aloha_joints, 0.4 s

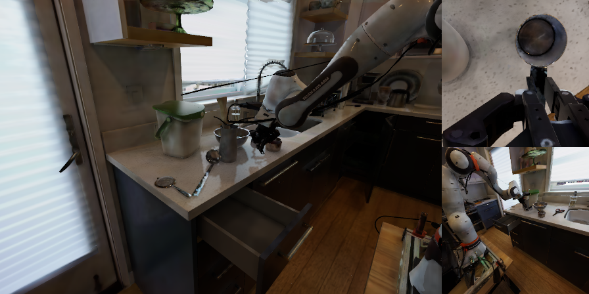R joints -3 10 -6 -125 -19 155 -136, 636 -117 78, 34 -22 -91, -60 -80 -3, 17. Camera 173 661 417, 62 -69 -36, -74 -67 1
[-0.053, 0.170, -0.106, -2.174, -0.337, 2.709, -2.372, 0.19]

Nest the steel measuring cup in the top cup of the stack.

[-0.215, 0.222, -0.129, -1.788, 0.012, 2.104, -2.514, 0.00]
